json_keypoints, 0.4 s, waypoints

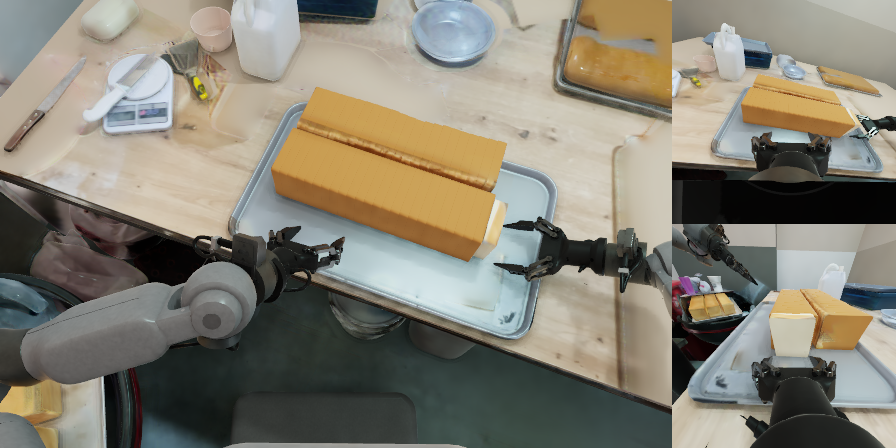R 506 -374 23, 32 82 -47, 94 -34 5, 89. L 470 -5 152, 66 -42 -63, -35 -91 24, 89. Camera 115 -34 935, 43 0 -90, 1 -100 0
{"right": {"points": [467.5, -472.4, 79.9, 454.4, -355.4, 20.5, 557.2, -392.4, 25.6]}, "left": {"points": [391.6, 45.9, 226.9, 451.4, -54.1, 165.1, 489.5, 44.9, 138.5]}}

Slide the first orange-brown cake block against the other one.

{"right": {"points": [454.3, -510.0, 146.5, 442.4, -392.9, 86.9, 544.9, -430.7, 92.7]}, "left": {"points": [391.5, 46.3, 226.7, 451.0, -53.9, 164.9, 489.7, 45.0, 138.7]}}
